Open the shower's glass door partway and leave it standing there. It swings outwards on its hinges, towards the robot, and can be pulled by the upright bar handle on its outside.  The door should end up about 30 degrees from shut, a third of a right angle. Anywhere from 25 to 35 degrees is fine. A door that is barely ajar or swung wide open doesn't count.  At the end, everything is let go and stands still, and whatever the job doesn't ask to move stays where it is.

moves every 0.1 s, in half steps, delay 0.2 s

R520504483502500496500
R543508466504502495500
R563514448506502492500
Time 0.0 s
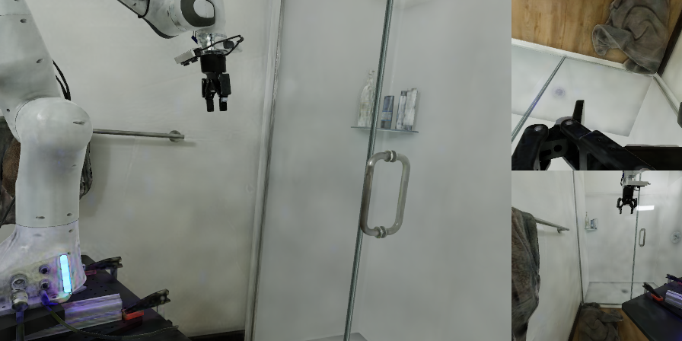C508 R472492500512599504448503585088e389425403

R578516433507500488500
R581516426506500485500
R555510441505498487500
R553508442505498487500
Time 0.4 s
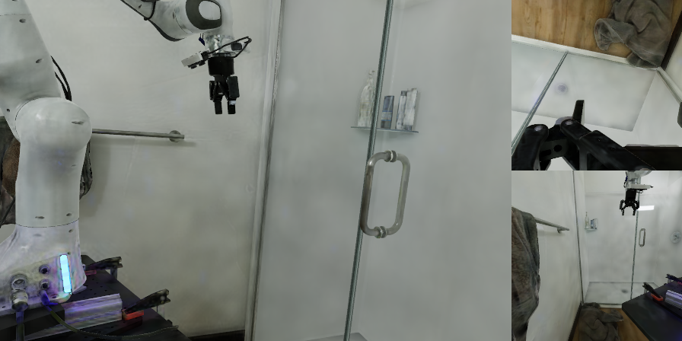C508 R482495494515599507450501586088e389425402

R555508441505498487500
R568510431506498485500
R552508444504498486500
R555510441504498486500
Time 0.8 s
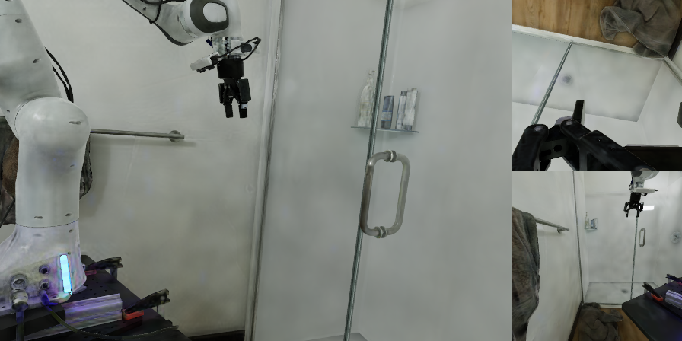C508 R491496487519598510450501587088e389425401

R557510442504498486500
R567512435506498485500
R551508446505498489500
R555510443503498488500
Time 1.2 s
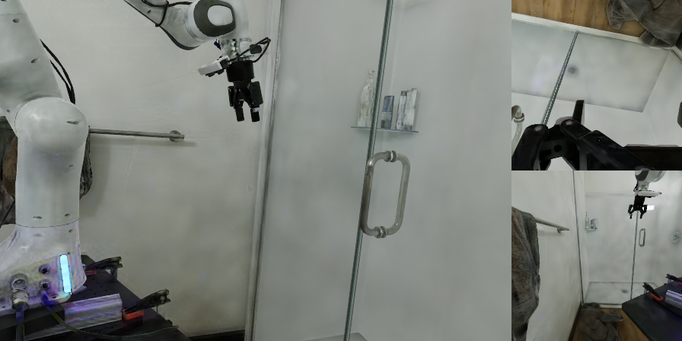C508 R500498480524596512451501587088e389425400

R558510444504498486500
R571514439504498484500
R556512450503498488500
R560516449503498488500
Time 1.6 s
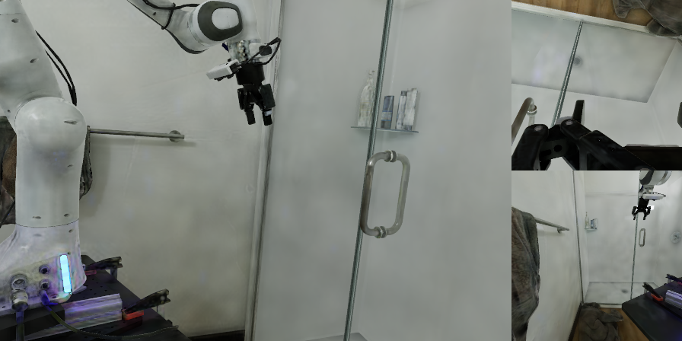C508 R508500473528595515452500588088e389425399

R567516450503498488500
R577520446504498486500
R560516456502498490500
R564520455502498490500
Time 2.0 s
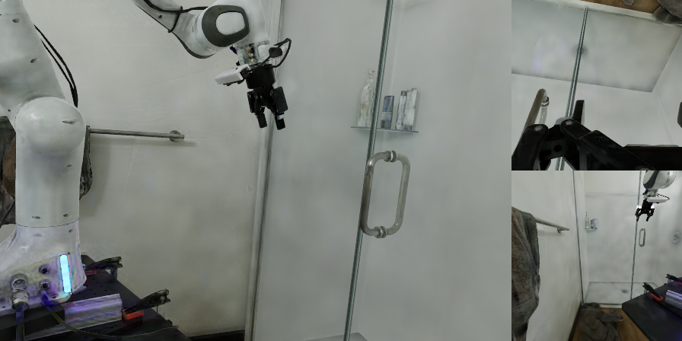C508 R517502467533593518452500588088e391425399

R570520458503498488500
R581522452505500489500
R561518463504500491500
R566518463504500491500
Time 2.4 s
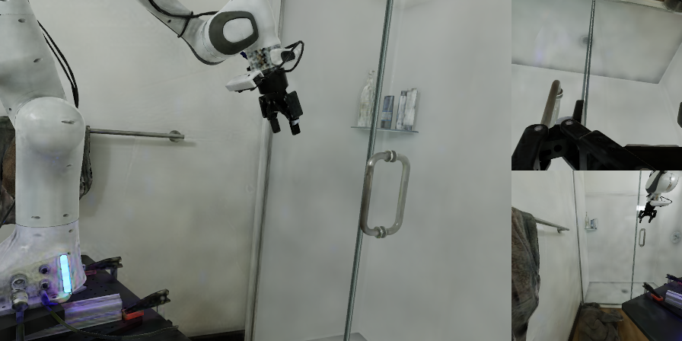C508 R526505460537591519453501588088e395425400

R573518466506498490500
R585520462506498490500
R571514469504498491500
R577516476504500491500
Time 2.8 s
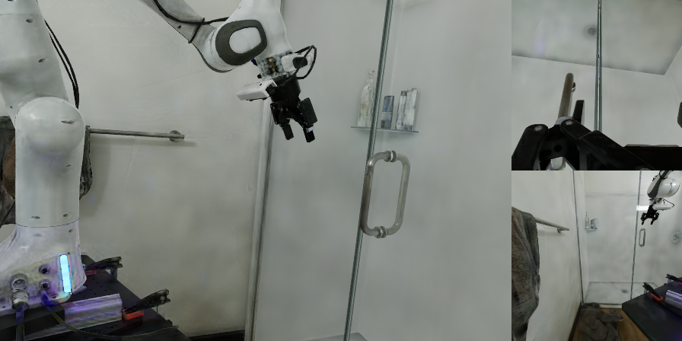C508 R534508455541589521454501589088e399424402

R583518483505498489500
R595522481505498489500
R576518484504498491500
R582520487502500490500
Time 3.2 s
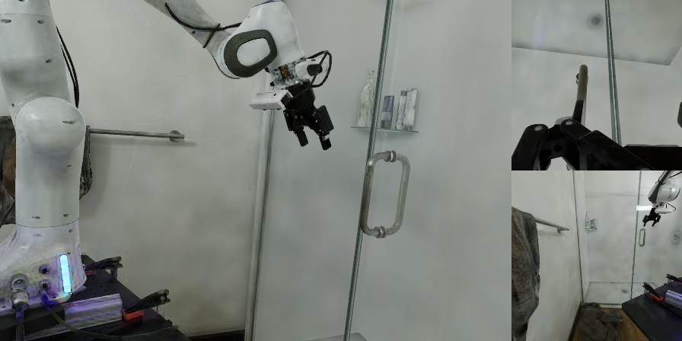C508 R544512450545586524454499589088e407424406

R587522493503500488500
R598528494505500487500
R580522495502498490500
R583526498499498493500
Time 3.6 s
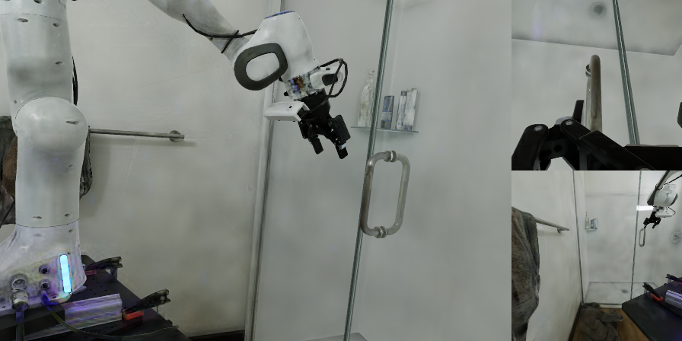C508 R554516448548584526455498589088e415425411

R581522504496498494500
R579520507498498495500
R565514506498498495500
R557514504
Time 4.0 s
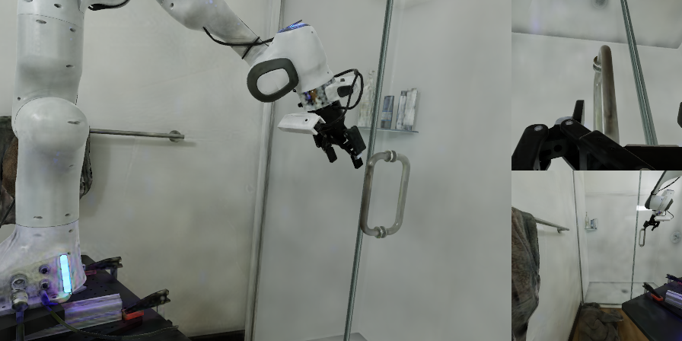C508 R563520448550583526455498590088e423428417

R550512504
R546510504
R542508503
R538506503
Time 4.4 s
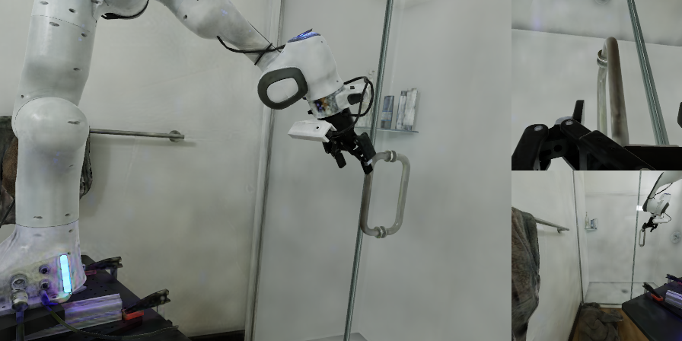C508 R568523450550582526456499590088e428430422

R535506504
R532504507
R529504508
R527504507
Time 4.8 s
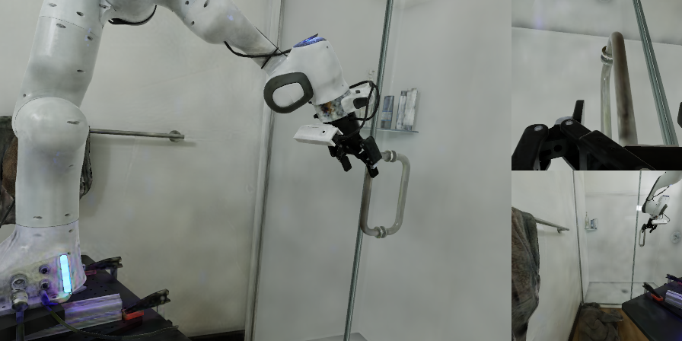C508 R572525450551582525456500590088e432432424

R522502505
R518500503
R514498502
R511496500
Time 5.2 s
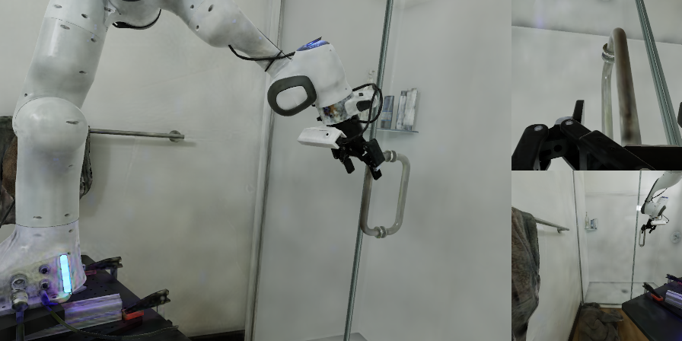C508 R574526451551582525456500590088e434433426

R510494502
R508494501
R508496501
R506498500
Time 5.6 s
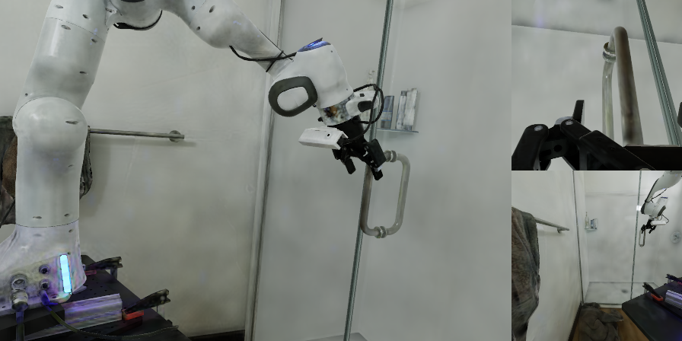C508 R575526451551582525456500590088e434433426

hold
hold
hold
hold
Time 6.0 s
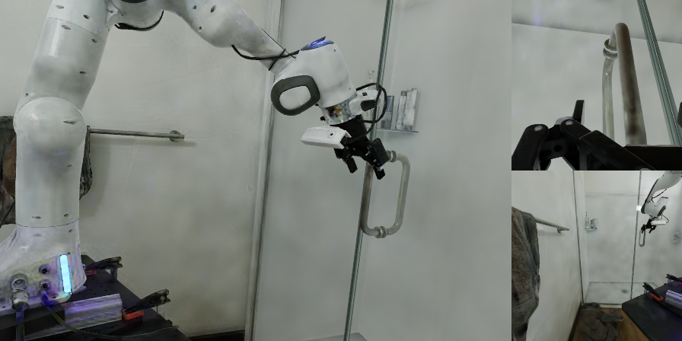C508 R576525451551582526455500589088e435434426

hold
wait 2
R508506506500500500482
R518514514500500500482
R518514514500500500460
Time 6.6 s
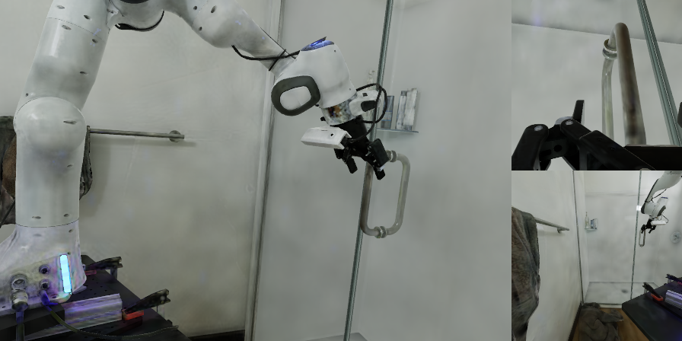C508 R576526451551582526455500589085e435434427

R516512509498500499460
R510508502498500499460
R507502499498500499460
R504498500500500500460
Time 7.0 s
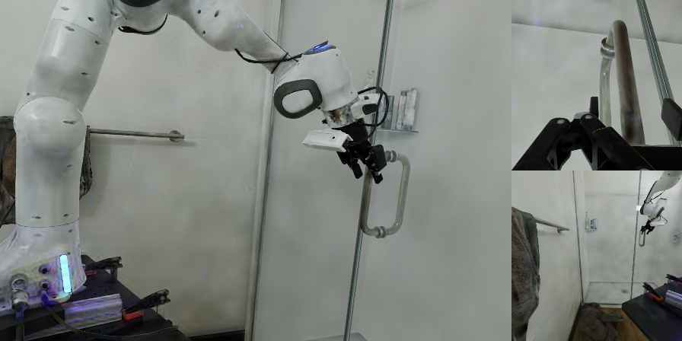C508 R578527453551582526454500589058e437435428

R503498499500500500460
R501498498500500500467
R500500500500500500478
R501500498500500500480
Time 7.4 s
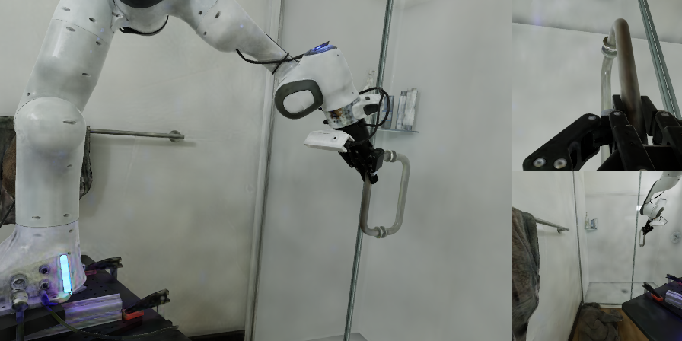C508 R578527453551582526454500589021e437435428

R501500498500500500480
R501500498500500500480
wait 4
R490500494496500498490
R479502489
R455502477496494498490
R432502465496488498490
R405502452496484498490
R383502438497482501490
R379502436497484501490
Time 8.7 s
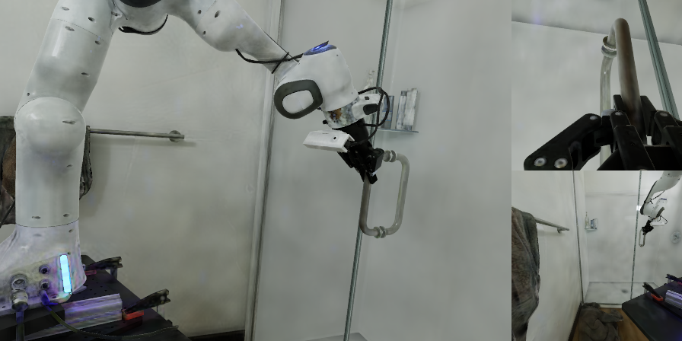C508 R577527452551582527451501587020e435434426

R374502428497482501490
R371502424499482502490
R382502429500484500490
R382502424500484500490
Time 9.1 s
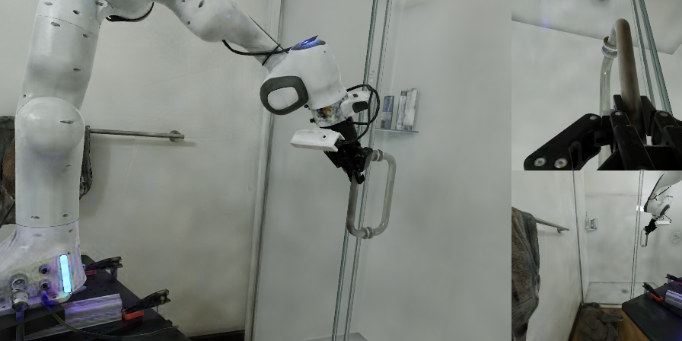C508 R565527446548582531444502583020e428430420

R384502421500484500490
R395502425500486500490
R394502421500484500490
R393502418500484500490
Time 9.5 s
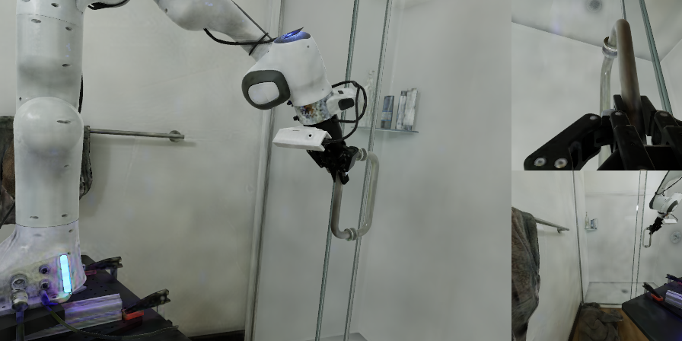C508 R553527439545582535437502578020e419426413

R401502421500486500490
R399502416499486502490
R398502412499484502490
R408502416500486500490
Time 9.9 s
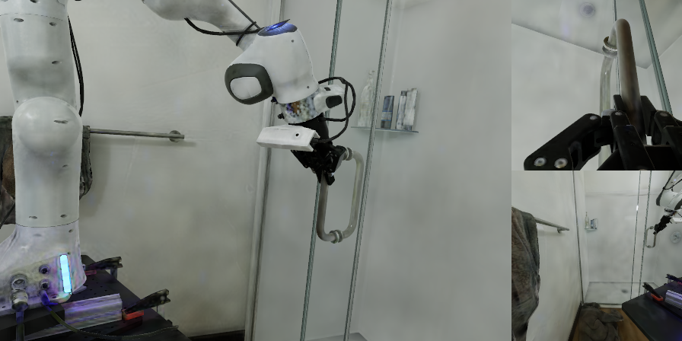C508 R543527432542582538431501572020e411425406

R407502411500486500490
R407502407500486500490
R415502414500488500490
R414502410501488498490
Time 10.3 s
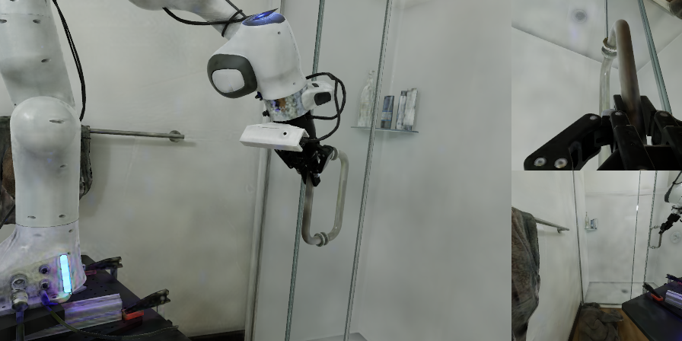C508 R533527423538583542425501566020e402425400

R421502410501488498490
R425502414501490498490
R442502432499494497490
R451502440499496497490
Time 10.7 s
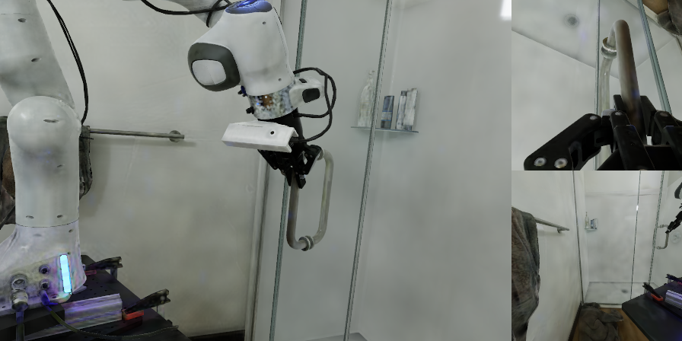C508 R524527413534583545420500560020e395425396

R459502448499496497490
R465502455
R468502458498498499490
R471504462
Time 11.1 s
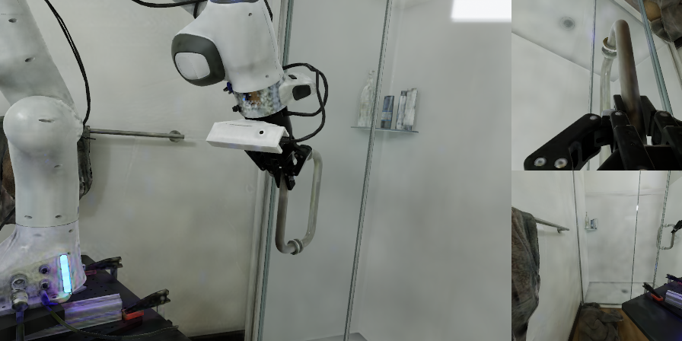C508 R519527407532582547417500556020e390426394

R475504466498500499490
R475504468498500499490
R475504466501500498490
R474504465501498498490
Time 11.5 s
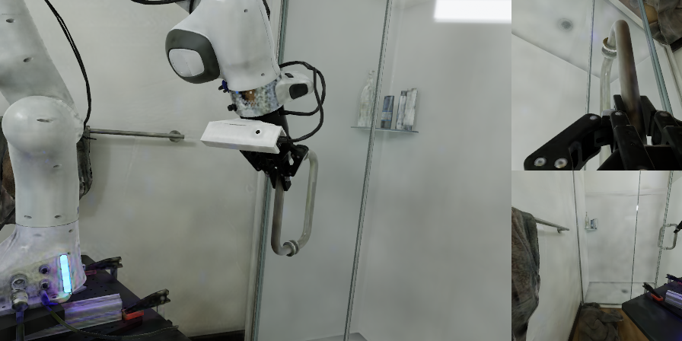C508 R517527404531583547416500555020e389426393

R474504465
R476504468
R479504472
R483504478
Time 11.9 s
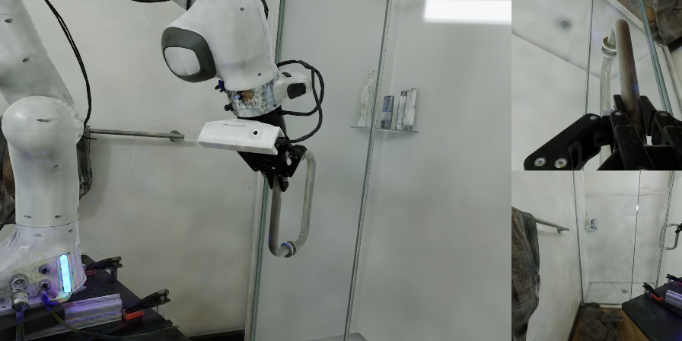C508 R516527402531582548415500553020e388427392

R486504481
R487504484
R491504485
R490504487
